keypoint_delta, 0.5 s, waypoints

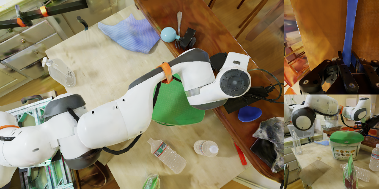R 353 755 251, 37 87 32, -81 47 -36, 22. Camera 945, 0 97 24, 100 0 0

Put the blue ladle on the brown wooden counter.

R500517498486508493521489509
